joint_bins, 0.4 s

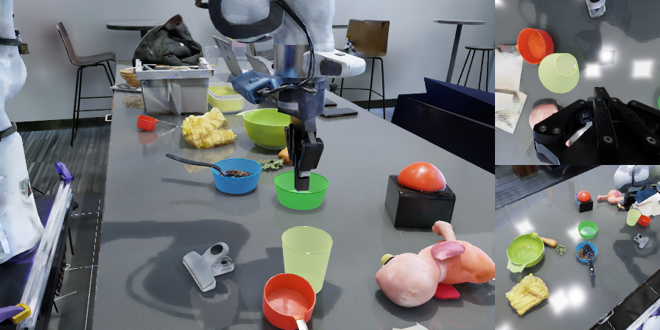R joints -10 10 -19 -117 0 130 -23, 519 -290 146, 1 -10 -100, 9 99 -10, 0. Camera 265 -880 435, 25 89 -38, 96 -26 1

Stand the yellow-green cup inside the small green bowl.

119 137 127 138 139 125 112 122
